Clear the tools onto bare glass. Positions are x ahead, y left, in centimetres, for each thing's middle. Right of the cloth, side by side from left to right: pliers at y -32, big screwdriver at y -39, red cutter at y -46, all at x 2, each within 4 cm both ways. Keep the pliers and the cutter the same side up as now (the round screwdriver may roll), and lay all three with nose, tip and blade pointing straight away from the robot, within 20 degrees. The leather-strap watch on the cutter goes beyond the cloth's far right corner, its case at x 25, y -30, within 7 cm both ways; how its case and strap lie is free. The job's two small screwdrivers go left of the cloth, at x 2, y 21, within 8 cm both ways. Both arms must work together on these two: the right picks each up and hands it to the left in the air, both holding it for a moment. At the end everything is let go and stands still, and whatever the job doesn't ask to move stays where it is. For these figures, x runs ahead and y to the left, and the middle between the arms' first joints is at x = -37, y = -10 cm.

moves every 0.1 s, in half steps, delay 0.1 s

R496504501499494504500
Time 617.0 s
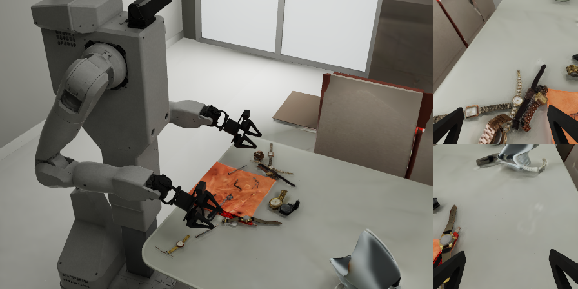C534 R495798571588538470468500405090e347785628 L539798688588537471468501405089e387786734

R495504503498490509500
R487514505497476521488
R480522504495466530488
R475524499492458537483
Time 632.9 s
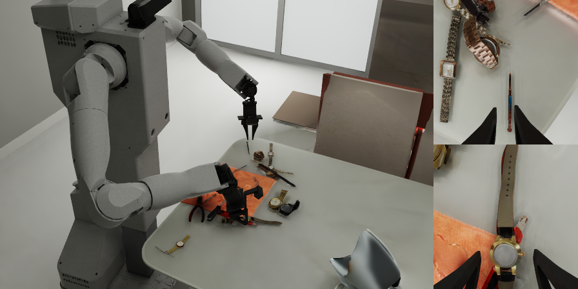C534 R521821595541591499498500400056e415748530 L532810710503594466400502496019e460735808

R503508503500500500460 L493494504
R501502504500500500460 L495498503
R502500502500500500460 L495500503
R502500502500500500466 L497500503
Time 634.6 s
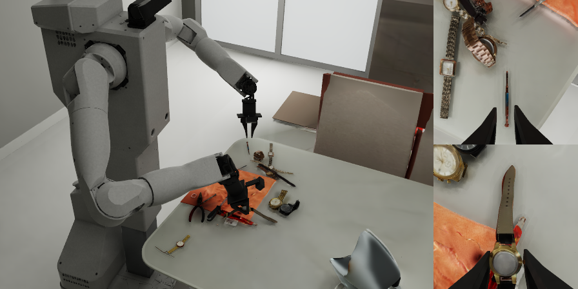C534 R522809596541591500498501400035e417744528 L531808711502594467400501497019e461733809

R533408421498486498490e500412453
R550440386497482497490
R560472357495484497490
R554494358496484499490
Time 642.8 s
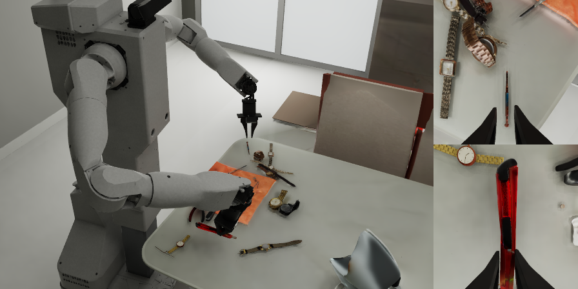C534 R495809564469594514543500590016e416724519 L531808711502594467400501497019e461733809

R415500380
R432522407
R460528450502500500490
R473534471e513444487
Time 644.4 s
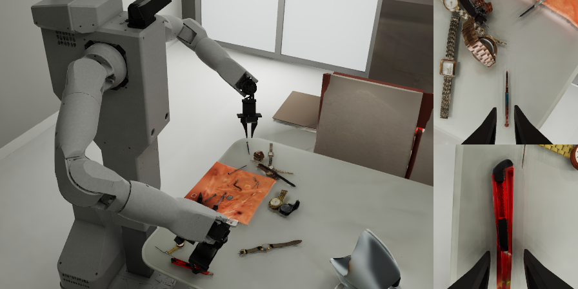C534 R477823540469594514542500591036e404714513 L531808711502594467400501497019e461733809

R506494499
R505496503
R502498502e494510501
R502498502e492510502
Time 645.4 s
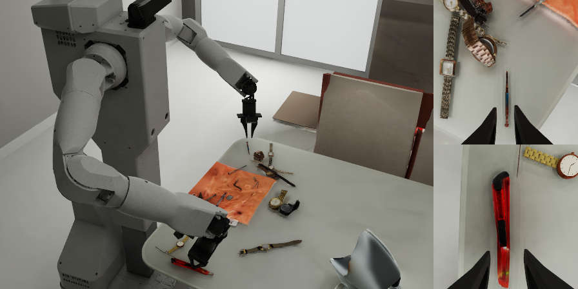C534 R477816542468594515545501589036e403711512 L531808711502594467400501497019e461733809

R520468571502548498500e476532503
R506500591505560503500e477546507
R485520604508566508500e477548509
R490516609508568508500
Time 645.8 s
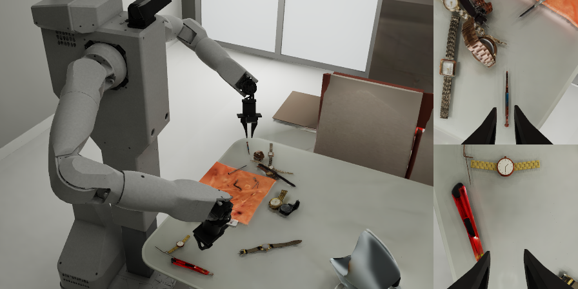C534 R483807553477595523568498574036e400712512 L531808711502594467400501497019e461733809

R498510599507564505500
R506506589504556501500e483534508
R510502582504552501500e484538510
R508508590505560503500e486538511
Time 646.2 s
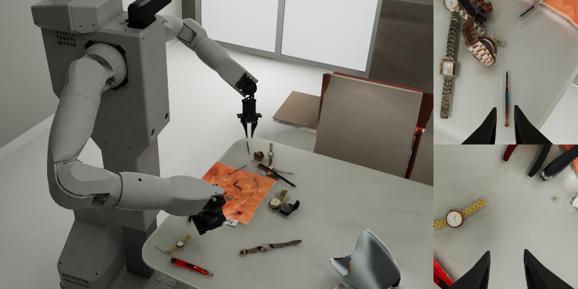C534 R485808570488593534591497540036e398718513 L531808711502594467400501497019e461733809

R497516597507560505500
R494512598507552505500
R504504587505550503500
R511500584504552501500
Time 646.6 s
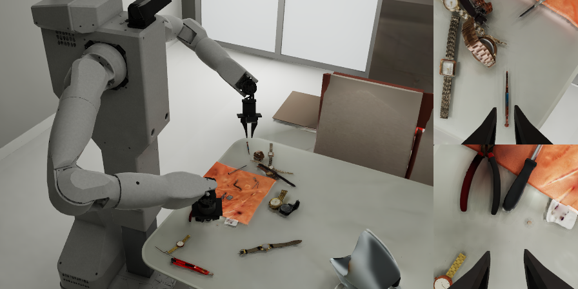C534 R487810586502592539600498499036e397724515 L531808711502594467400501497019e461733809

R509502584506550501500
R499506576505542503500
R495508569505536503500
R497506550505524503500e498540517
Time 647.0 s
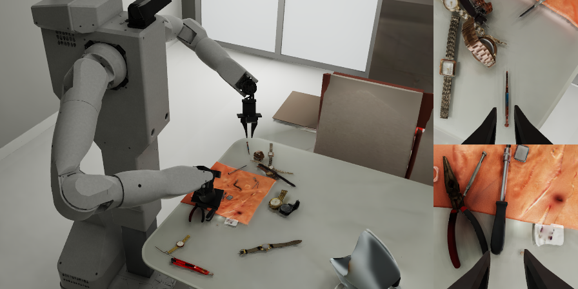C534 R490810600516591537594498465036e398730518 L531808711502594467400501497019e461733809

R497502533502514502500
R494504518500506502500
R494502508
hold
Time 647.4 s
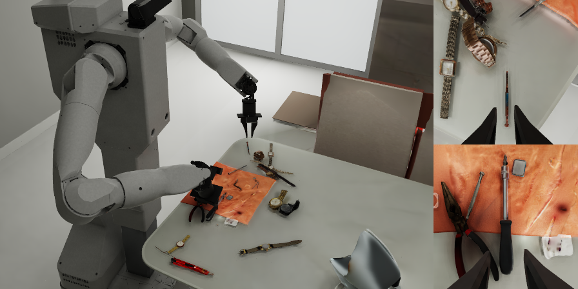C534 R490811606519591536590499456036e398735520 L531808711502594467400501497019e461733809

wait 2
R501506504
R504512507
R506530517
R509544523502500502500
R506550519
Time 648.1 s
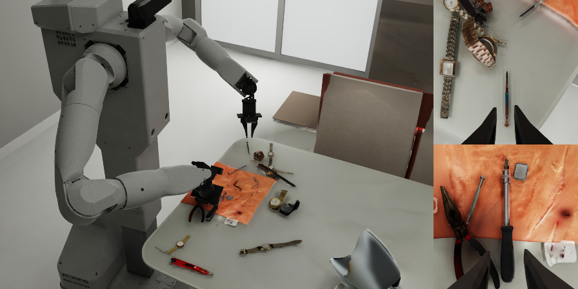C534 R492815608519591537590499456036e400738521 L531808711502594467400501497019e461733809

R504546516
R504530507
R503520503
R500510502500498498464
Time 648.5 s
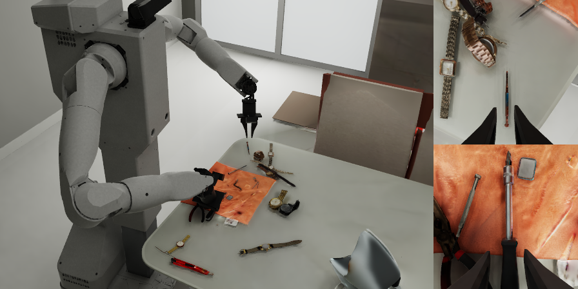C534 R492821610518591538590501456036e402741524 L531808711502594467400501497019e461733809

R500506500500498498464e505494497
R500502500500500500479
R498504498500500502485
R502502498500500500485
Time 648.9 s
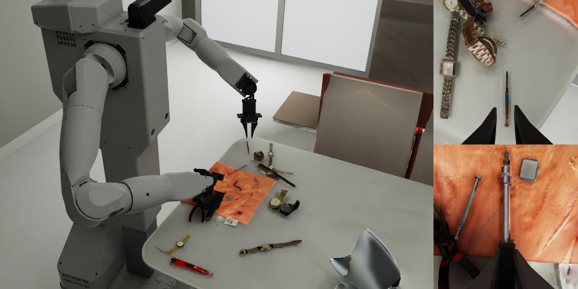C534 R492822611518591538590500457016e402741523 L531808711502594467400501497019e461733809

R502502498500500500485
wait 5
R500486498
R498470500
R492440483500510500490
R488414466502520500490
R484432440499538496490
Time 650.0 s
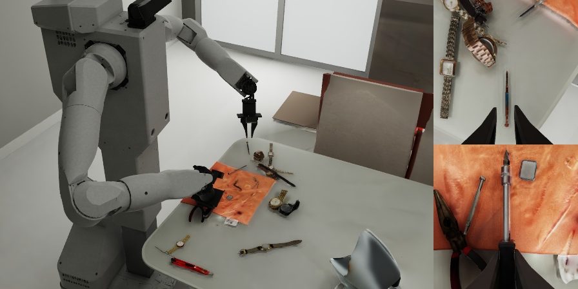C534 R491816609519591538588501453016e400739522 L531808711502594467400501497019e461733809

R473470426498550498490
R453502429501552506490
R446512432504552507490
R457504428501554504490
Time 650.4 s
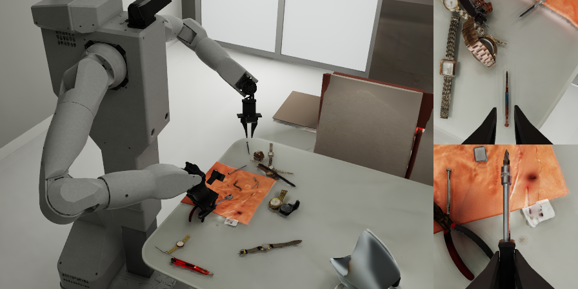C534 R489809595532591528568499426016e386733519 L531808711502594467400501497019e461733809

R461502427500554502490e438454489
R459502429500554502490e446450488
R463496426500552502490
R475490426500552498490
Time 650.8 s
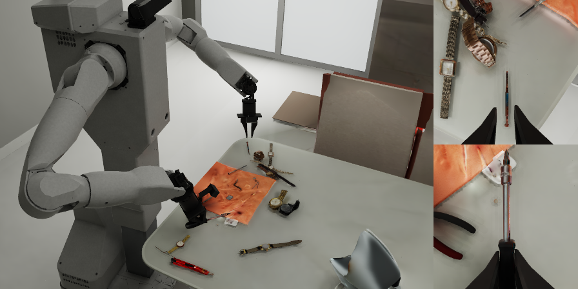C534 R482809578540591512529499404016e373725517 L531808711502594467400501497019e461733809

R468498431500552502490
R467504436500548502490
R472506439502546500490
R477524444500534500490
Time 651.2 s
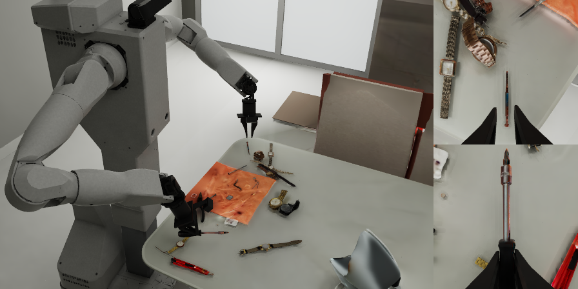C534 R477810566541591499498500400016e368719516 L531808711502594467400501497019e461733809

R481542451500522500490
R489550472500510500490
R495550495
R502534510
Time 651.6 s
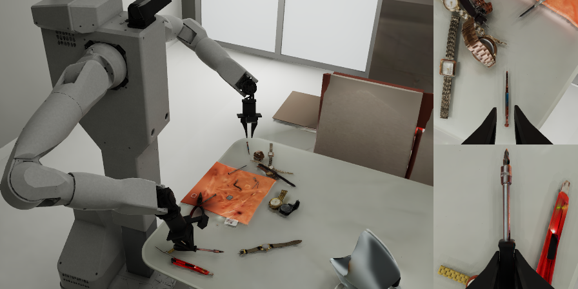C534 R473818555540591491483498401016e365718517 L531808711502594467400501497019e461733809

R505518513
R504506509502498498521
R502500508502498498521
R502498508502500500518
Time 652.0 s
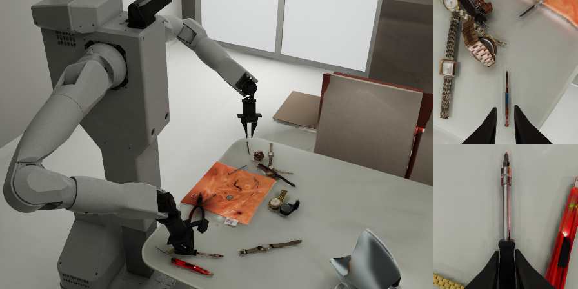C534 R473822557541591492484499401026e366721517 L531808711502594467400501497019e461733809

R501496506
R503496505
R503496505
R501498506
R501498504
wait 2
R500484500
R500468500
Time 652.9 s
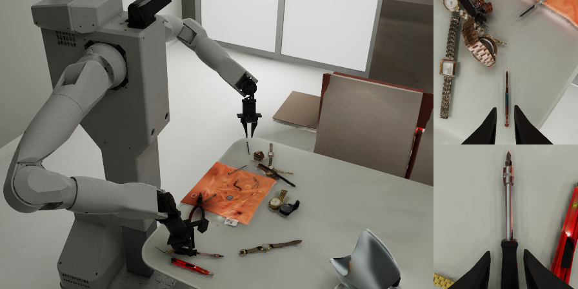C534 R473822557541591493484499401036e366721517 L531808711502594467400501497019e461733809

R505440521500494498500
R506422537498490500500
R514444573500474500500
R519478594498462500500
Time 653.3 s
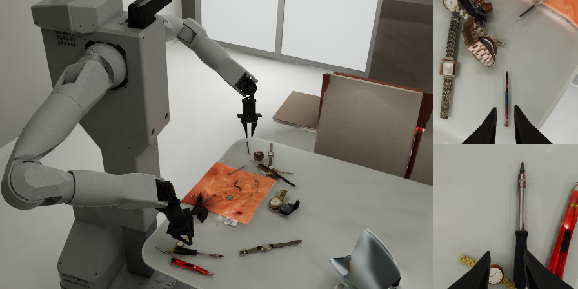C534 R473812563540591495490499401036e366719517 L531808711502594467400501497019e461733809

R518506613501456504496
R516512617503456503500
R521506610502456502500
R524502607500456500500
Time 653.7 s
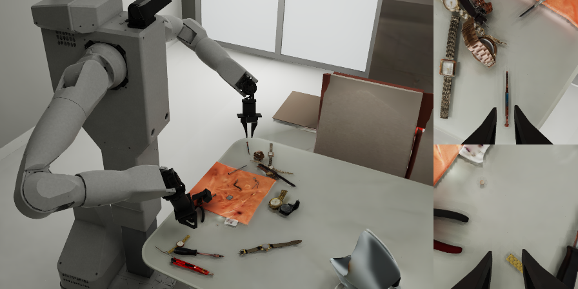C534 R475813583537593505519498402032e373729519 L531808711502594467400501497019e461733809

R524502607500456502500
R521504612500456502500
R523502610500456502494
R526500607500456502494e614516507
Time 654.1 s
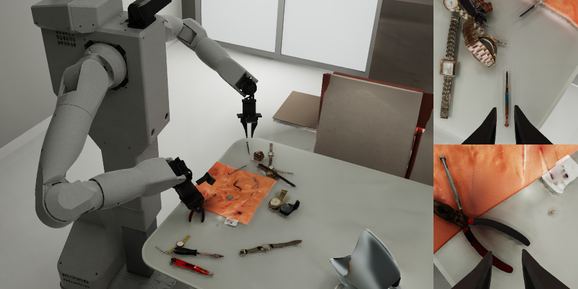C534 R478814605531594516548499413030e384740523 L531808711502594467400501497019e461733809

R529498592500458500500e629490497
R532498587496456499500e643478498
R530498579498462498500e633478500
R525498574498464498500e622480503
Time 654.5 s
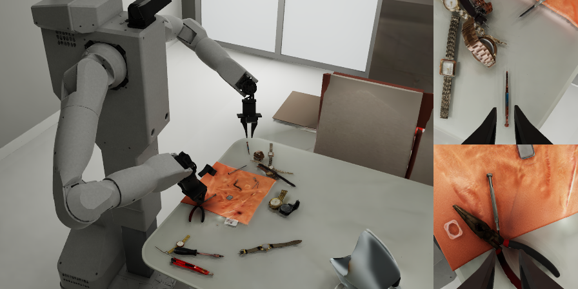C534 R480816618526594522563501423026e398742524 L531808711502594467400501497019e461733809

R521496555498474498500e593482503
R521492530497484497500e564486502
R521490512499492496500e533490501
R515492501
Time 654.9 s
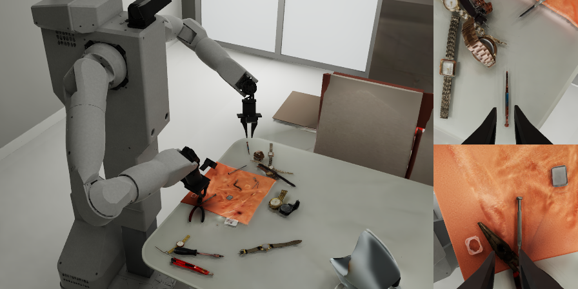C534 R481816625523594525572500431026e409740524 L531808711502594467400501497019e461733809

R505500495
hold
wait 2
R503504497
R508508498
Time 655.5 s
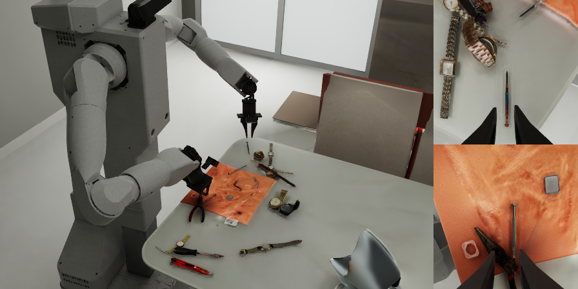C534 R483815625524594525572500431026e410740524 L531808711502594467400501497019e461733809

R510508500
R509510502
R510510506e523494503
R508510506e525494502
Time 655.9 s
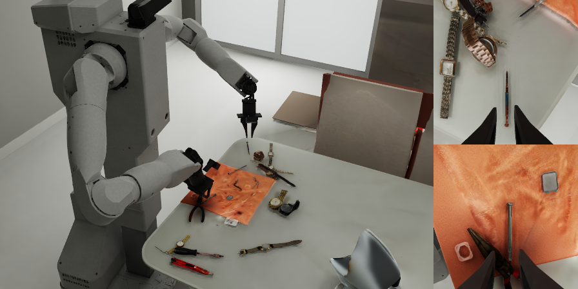C534 R484818624524594524572500431026e411740524 L531808711502594467400501497019e461733809

R515506503
R519504502
R513508503
R507510505
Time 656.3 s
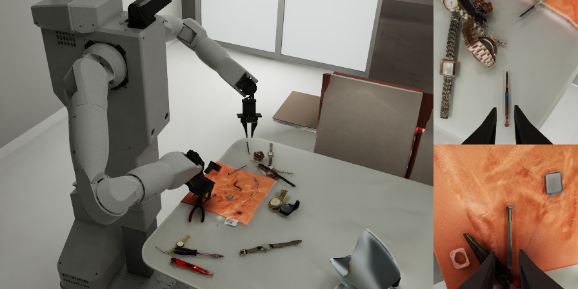C534 R485820624523594524572500431026e414739525 L531808711502594467400501497019e461733809

R505514503
R500512502
R500510502
R501510504
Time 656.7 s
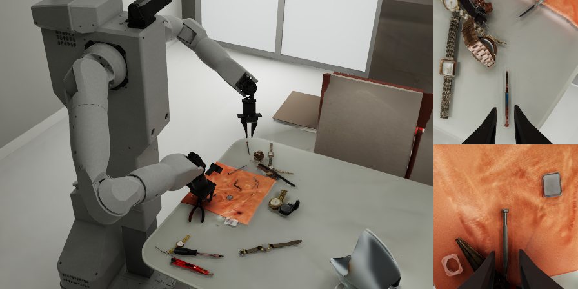C534 R486822624524594524572499430026e415740525 L531808711502594467400501497019e461733809

R501512504
R499512504
R500500500
hold
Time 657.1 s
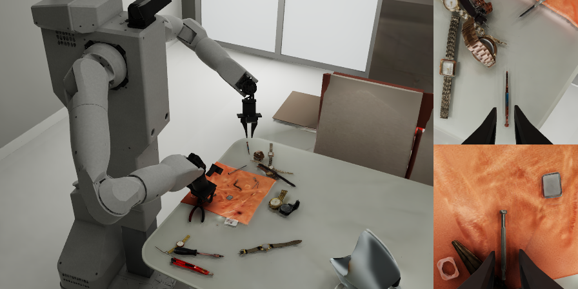C534 R487823624524594524572499431026e415740525 L531808711502594467400501497019e461733809

hold
hold
R498502502500500500475
R498502502500500500475
R505500497498500498489
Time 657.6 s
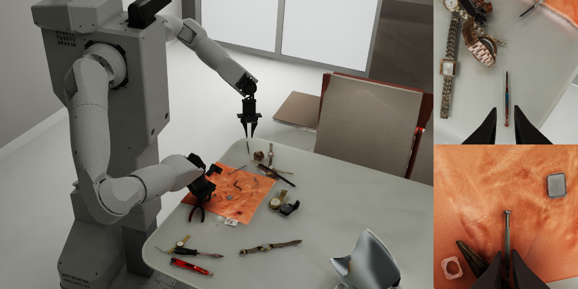C534 R486823625523594525572501431008e415740525 L531808711502594467400501497019e461733809

R503500495
R503500497
R503502497
R503500497
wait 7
R502484498 L495496489494496501500
R502468498 L491494477489494505500
R503444503516504496497 L480486449474488510500
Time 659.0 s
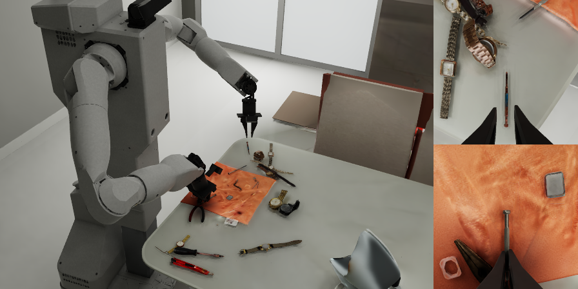C534 R486822624524594524572499431004e414740525 L531807710502594465400500495019e459734809

R508426508535510492497 L471482429462482513500
R515432501547514491497 L462480414456478514500
R516446496551514490497 L457482411455476517500
R523456501553516490497e432496489 L458480407453476519500
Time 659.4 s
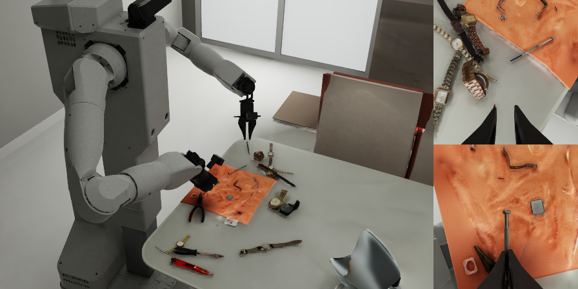C534 R490809627532583545568512428004e407735521 L527803697501583444402490484019e451745805

R527464500554516492497e438508498 L464474404451474517500
R525472509558516493497 L467468401449472518505
R525478511558516493497 L464464395445470519505
R529478512555514491497 L460462388441470520500e403586417
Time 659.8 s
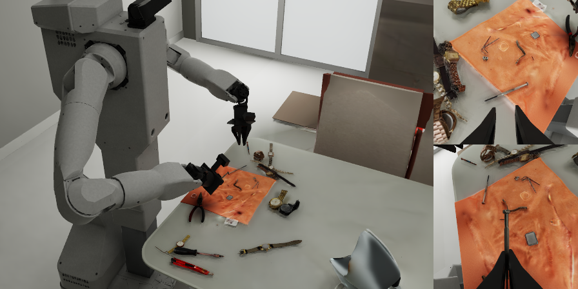C534 R498800627545558568562534430004e398735520 L521799682503565424406475476022e438760796

R537474508555514490497 L457460383437468521500e395586407
R539472510555514490497 L457460383437468522500e389584392
R535472517555514490497 L459464384437468522500e384582377
R529476520549510491497e497554531 L469464390441468520500e390574369
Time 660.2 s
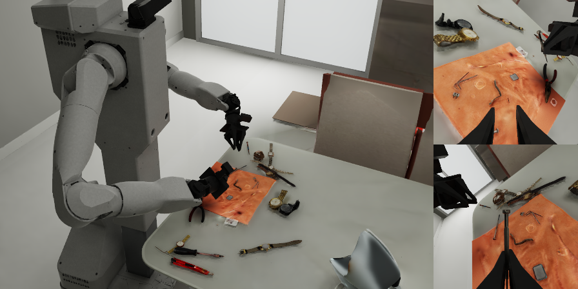C534 R506795627557525578559554440004e395741523 L515794666510540409414458472023e424773783

R514488515528504496497e495538524 L478470411453474517500e411558389
R511492514526506498497 L482472410453474517500e416552384
R502494510518504500497 L488478431464480512500e436538408
R506486509514502497497 L497484433466482512500e450534409
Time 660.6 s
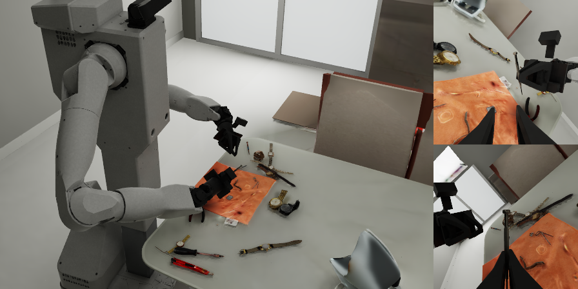C534 R510792629562506578558564450004e395748527 L511789652520517404421445474023e411781767

R506488507512500497497 L507492439468482513500
R505488505510500498497 L510498453477488509505
R501494506 L511496467485492506505
R497494507 L511494485494496501500
